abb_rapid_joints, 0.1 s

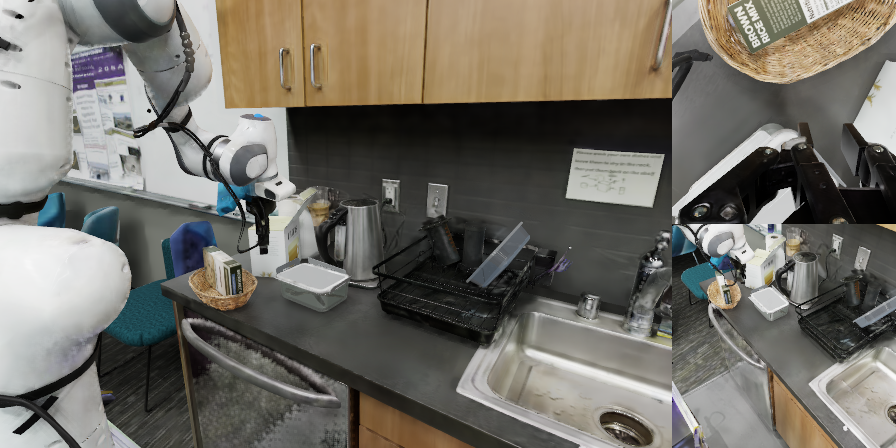R joints 17 12 0 -126 13 151 51, 577 192 150, 17 20 -96, 69 68 26, 29. Camera -126 -474 491, 81 51 -28, 52 -85 -1
MoveAbsJ [16.8,12.4,0.1,-126.3,13.4,151.2,51.0], vmax, fine, tool0;
g_MoveTo 29.4;

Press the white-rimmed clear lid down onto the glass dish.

MoveAbsJ [17.9,10.8,-0.8,-127.0,10.3,150.2,54.7], vmax, fine, tool0;
g_MoveTo 60.3;
